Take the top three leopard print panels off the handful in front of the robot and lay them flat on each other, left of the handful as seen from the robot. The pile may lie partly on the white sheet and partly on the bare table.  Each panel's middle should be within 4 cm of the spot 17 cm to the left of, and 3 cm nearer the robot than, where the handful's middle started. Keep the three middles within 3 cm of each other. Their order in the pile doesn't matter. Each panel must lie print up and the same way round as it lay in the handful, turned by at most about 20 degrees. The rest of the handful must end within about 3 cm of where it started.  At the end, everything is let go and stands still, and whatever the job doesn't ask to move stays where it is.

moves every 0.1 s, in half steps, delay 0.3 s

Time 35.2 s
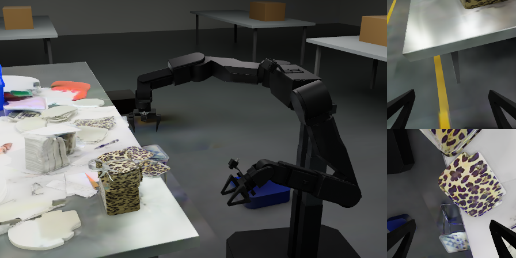C520 R443676712500600500400500493099e502598738 L526693585420556481485512598099e638692592

done
